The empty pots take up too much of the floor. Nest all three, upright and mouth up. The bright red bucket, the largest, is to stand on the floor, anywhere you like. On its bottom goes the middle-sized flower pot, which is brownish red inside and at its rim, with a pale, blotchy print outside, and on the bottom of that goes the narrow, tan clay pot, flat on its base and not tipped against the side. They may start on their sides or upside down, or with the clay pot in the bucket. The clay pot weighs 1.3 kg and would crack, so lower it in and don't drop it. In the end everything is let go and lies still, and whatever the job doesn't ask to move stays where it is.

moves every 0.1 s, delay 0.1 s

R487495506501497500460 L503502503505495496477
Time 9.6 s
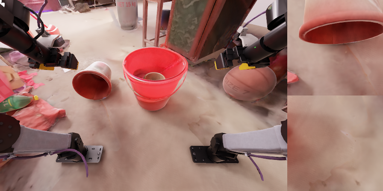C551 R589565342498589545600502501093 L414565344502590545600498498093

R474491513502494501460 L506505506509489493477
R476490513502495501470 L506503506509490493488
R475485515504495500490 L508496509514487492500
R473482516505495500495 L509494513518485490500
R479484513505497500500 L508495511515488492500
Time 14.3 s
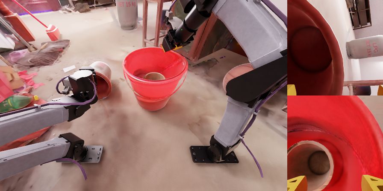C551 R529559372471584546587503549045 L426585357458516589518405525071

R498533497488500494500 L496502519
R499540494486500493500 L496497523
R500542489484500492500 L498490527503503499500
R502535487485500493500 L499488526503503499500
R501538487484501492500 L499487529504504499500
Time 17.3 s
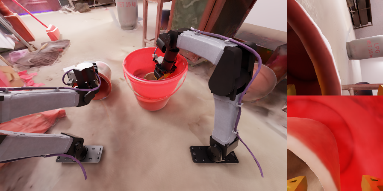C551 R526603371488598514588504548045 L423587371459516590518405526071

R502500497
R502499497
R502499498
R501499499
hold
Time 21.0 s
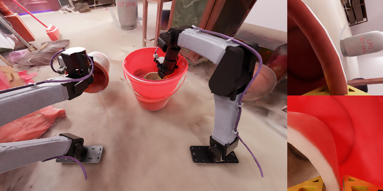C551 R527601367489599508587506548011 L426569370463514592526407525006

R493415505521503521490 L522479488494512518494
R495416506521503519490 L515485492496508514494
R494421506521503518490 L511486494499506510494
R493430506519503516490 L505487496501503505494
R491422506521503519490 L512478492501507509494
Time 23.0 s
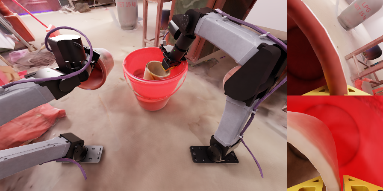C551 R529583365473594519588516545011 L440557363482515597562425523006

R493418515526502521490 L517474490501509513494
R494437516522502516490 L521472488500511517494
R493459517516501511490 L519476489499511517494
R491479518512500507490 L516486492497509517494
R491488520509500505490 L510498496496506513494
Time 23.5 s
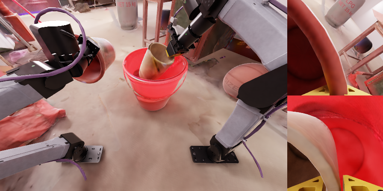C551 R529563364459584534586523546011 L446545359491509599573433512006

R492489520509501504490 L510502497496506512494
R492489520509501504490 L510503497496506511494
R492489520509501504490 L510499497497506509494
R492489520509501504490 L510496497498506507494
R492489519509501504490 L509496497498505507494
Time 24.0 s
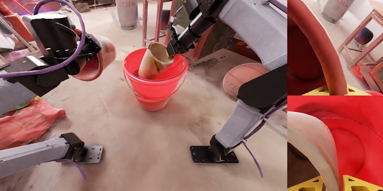C551 R529563364458584535586523546011 L449542358497510599582444509006

R493490518508500503490 L509498497498505507494
R494492515507500503490 L509499498498505507494
R495495512505500502490 L507501499498504506494
R496500510503500501490 L505503500498503504494
R498503506 L504504501498502503494
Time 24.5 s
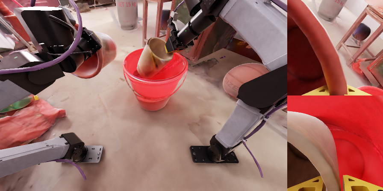C551 R527560367456580540585522548011 L451539356500510599586449505006

R499504504 L504505501
R499502504 L503504501
R499501503 L503504501
R499501503 L502504502
R499500503 L502503502
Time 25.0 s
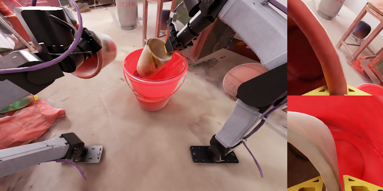C551 R527560368456580540585522548011 L452540356502511599587451504006

R499500503 L502503502
R499500503 L501503502
R499500503 L501503502
R499500503 L501502501
R499500503 L501502501
R499500503
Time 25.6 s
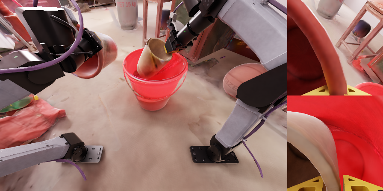C551 R527560368456580540585522548011 L452540356502512599587451504006

R499500503
R499500503
R509490498503501502490 L504497499500502503494
R519480493505502504490 L508493497501505506494
R528469487507503506490 L511490496501507509494
R533456480510503507490 L512487495501508511494
R534443472514502508490 L513487495501509511494
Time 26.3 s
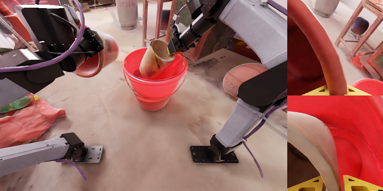C551 R532562370457581540587524543011 L455539356506512599590456500006

R530437465515500510490 L514488495501509512494
R527440459514499510490 L514491495500509512494
R524448457512498509490 L515491495500509513494
R524456458510498507490 L514491495500509513494
R525463459509500505490 L514491495501509513494
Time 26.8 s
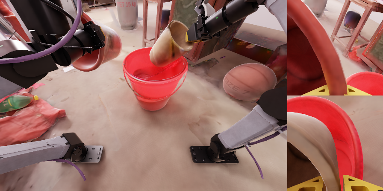C551 R546545364454570556588525540011 L460534354515512598594468490006

R526466460510502504490 L514492495501510513494
R525465460511503504490 L514492494501510513494
R525467458511504503490 L514492494500510513494
R523467458512504503490 L515491494501510512494
R523470459512504503490 L514491494501509512494
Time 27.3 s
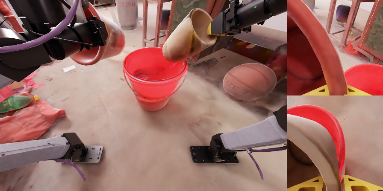C551 R560534353458562566591524535011 L465530352524514596596482478006

R524477459511506501490 L515492494501510512494
R524483460509509500490 L515493494501510513494
R523488462508510499490 L514493494501510512494
R525495466506512497490 L515492493501510513494
R527501469504515496490 L517492492501511514494
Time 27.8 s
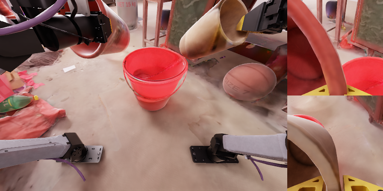C551 R573527339470553579595520522011 L470526350533517593594496467006

R521504478503512496490 L514494494501509512494
R522514484498513496490 L514495493501510513494
R527523489494515496490 L514496493500510514494
R526523494493514496490 L513495494500509512494
R529528500491515497490 L513495494501510511494
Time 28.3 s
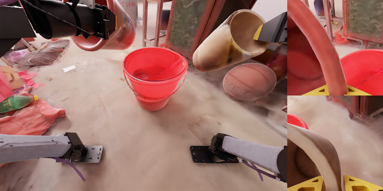C551 R581530330486554583598517506012 L476523348542522588589510456006

R527533503489514498490 L512498493500509511494
R526536504488513499490 L513498493500509511494
R521523503492511499490 L510499495500507508494
R519517505494510499490 L508500496501506507494
R516514507495508500490 L506500497501505506494
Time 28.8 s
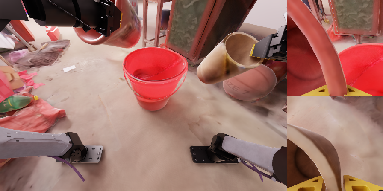C551 R589543330496566575598516492012 L481521346548527583582520446006

R514517509495507501490 L506498497501505506494
R515517510495507501490 L506496497501504504494
R516515510495508501490 L505497497501503504494
R515512511496507500490 L504498498501503503494
R515510511497507500490 L504498499501502503494
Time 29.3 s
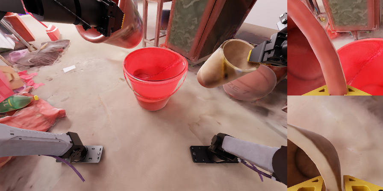C551 R590548330497571571598517487012 L483521344550530581578525442006

R514510510497506500490 L503498500501502502494
R513511509497506500490 L503497499501502502494
R513511508496506500490 L503497499
R512510507497505500490 L502497500
R510507506497505500490 L502497500
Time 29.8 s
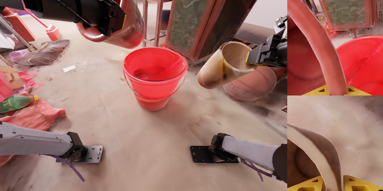C551 R593551332499573569597517484012 L484521344551532580575528440006

R509505505498504500490 L501498501
R508504505498504500490 L501497501
R507504505498504499490 L500497501
R507504505498504499490 L500497501
R507503504499503499490 L500497501
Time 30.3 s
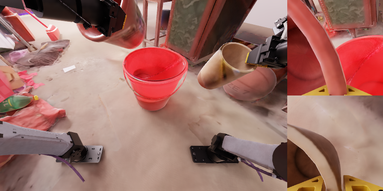C551 R594552332500574568597518481012 L484521344551533579575528440006

R506502503 L500497501
R503500503 L500497501
R501499502 L500497501
R501498502 L500498501
R500498502 L500498501
R500498502 L500498501
R500498502 L500498501
R501498502 L500498501
R501498502 L500498501
R501498502
R501497502
R501497502
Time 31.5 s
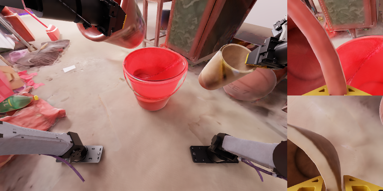C551 R595553333501575566596517479012 L484521344551532579575528440006

R501497502
R501497502
R501497502
R500497502
R500497502
R501497502 L513509496497506505494
R501497502 L526517492495511509494
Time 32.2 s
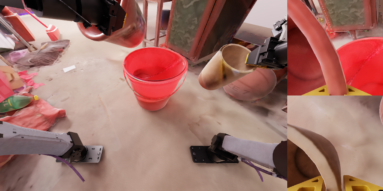C551 R595553333501575566596517479012 L485520344552531580575528440006

R501497502 L527519491494511510494
R501497502 L531528486491514513494
R501497502 L529534484490515516494
R501497502 L522529485491513514494
R501497502 L523535485489513516494
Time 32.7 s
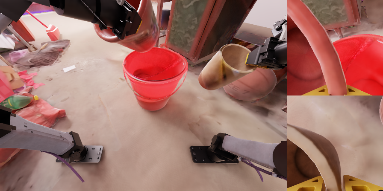C551 R595553333501575566596517479012 L497524342560539570563532429006

R501497502 L523539485488513518494
R501497502 L518535487489510516494
R501497502 L517542487488511519494
R501497502 L515547487486511521494
R501497502 L510540488488509518494
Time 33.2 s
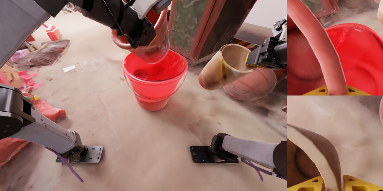C551 R595553333501575566596517479012 L506533340562553558548532419006

R501497502 L510546488486509519494
R501497502 L508551486485510520494
R500497502 L505543487486508518494
R500497502 L505548487484509519494
R501497502 L504551487482509520494
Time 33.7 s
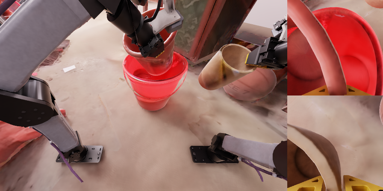C551 R595553333501575566596517479012 L515546340557569544533529410006

R501497502 L500544487485508517494
R501497502 L497549490481506517494
R501497502 L493552494478505517494
R501497502 L494546494480504514494
R501497502 L493556498477501514494
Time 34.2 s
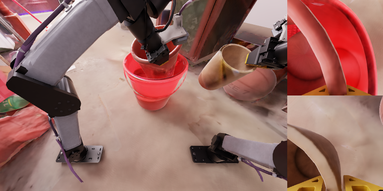C551 R595553333501575566596517479012 L519555340553579532523523405006

R501497502 L490560496474499514494
R501497502 L489554496476498512494
R500497502 L490552495478497513494
R500497502 L489548492481497513494
R501497502 L491552491480496515494
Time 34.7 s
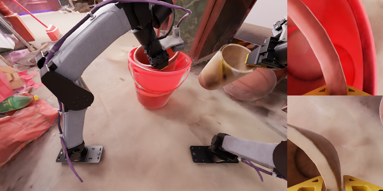C551 R595553333501575566596517479012 L521565345550584521522512403006

R501497502 L491552491480497515494
R501497502 L491556492480496516494
R501497502 L491560492479496516494
R501498502 L491563492479496517494
R501497502 L492565492478496517494
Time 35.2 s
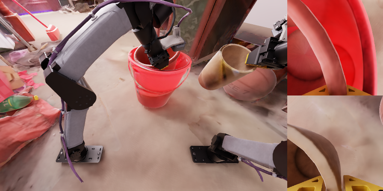C551 R595553333501575566596517479012 L522564345550584521522511403006

R501497502 L492568493478496518494
R501497502 L493571493477495518494
R501498502 L492571493477496518494
R501498502 L492571493477496518494
R502498502 L492571493477496518494
R501498502 L492572493477496519494
R501498502 L492572493477496519494
R501498502 L492572493477496519494
R501498502 L492572493477496519494
R501498502 L491572492477496519494
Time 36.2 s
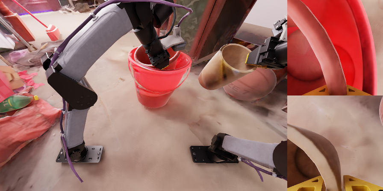C551 R595553333502575566596517479012 L522564345550584521522511403006

R501498502 L491572492477496519494
R501498502 L491573492477496519494
R501498502 L491572492477496519494
R501499502 L491572492477496519494
R501499502 L491572492477496519494
R501499502 L491573492477496519494
R501499502 L491572492477496519494
R501499502 L491572492477496519494
R501499502 L491572492477496519494
R501499502 L500500500500500500494
R502499502
R501499502 L500503500
R501498502 L500504500
R501499502 L497503497500501502494
R502498502 L494503493500502504494
R501498502 L491503490501503505494
R500499502 L487502488502504506494
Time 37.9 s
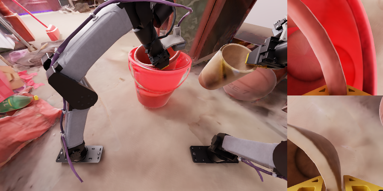C551 R595553333502575566596517479012 L522564345550584521522511403007

R501498502 L484502486502504507494
R502499502 L483501484502504508494
R501498502 L485502486501503507494
R500498502 L485502486501503508494
R501498502 L484502485501503508494
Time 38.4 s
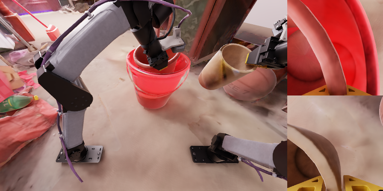C551 R595553333502575566596517479012 L520564343549585522517515403007

R502499502 L483502484501503508494
R501498502 L481501483501504508494
R500498502 L481501483500504508494
R501499502 L481501484500504508494
R501499502 L484503486500503507494
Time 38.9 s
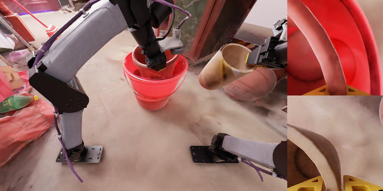C551 R595553333502575566596517479012 L518563341547586522513517402007

R501498502 L486503488500502507494
R501498502 L486502488499501506494
R501499502 L486501489499500505494
R501499502 L486501490499499505494
R501498502 L486501490499499505494
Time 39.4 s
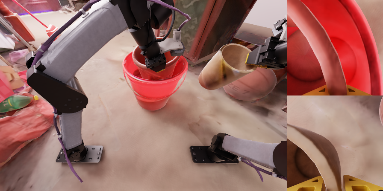C551 R595553333502575566596517479012 L518564340546586522511519402006

R501498502 L487500491499499505494
R501499502 L488500492498499504494
R501498502 L490502493498499504494
R501498502 L492503495498499503494
R500498502 L495503497498499502494
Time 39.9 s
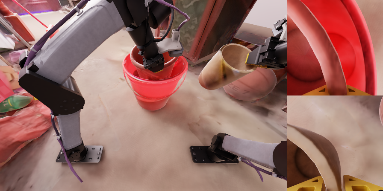C551 R595553333502575566596517479012 L516563338544587522510520403006

R500498502 L498503498
R501499502 L500502499
R502498502
R501498502 L501501501
R501499502 L502501501
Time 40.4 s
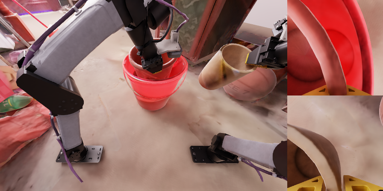C551 R595553333502575566596517479012 L514564337542588521510519402006

R501498502 L501501501
R501498502 L501501501
R501498502 L502501501
R501499502
R501499502
R500498502
R501498502 L503507502497501500494
R501498502 L504513504495501500494
R501498502 L505518505492501500494
R501498502 L507524506490501500494
R501498502 L507528509488500500494
R501498502 L508532511487499500494
